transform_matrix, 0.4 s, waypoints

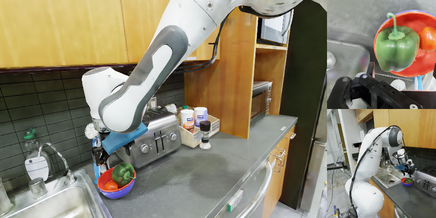R 606 233 115, 22 -13 -97, -4 99 -14, 86. Camera 106 415 438, 74 -62 -26, -66 -75 -7
matrix: -0.975 -0.039 0.220 0.606 -0.068 0.989 -0.129 0.233 -0.212 -0.141 -0.967 0.115; gripper: 0.086

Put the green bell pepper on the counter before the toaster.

matrix: -0.975 0.088 0.203 0.617 0.056 0.986 -0.158 0.219 -0.214 -0.143 -0.966 0.055
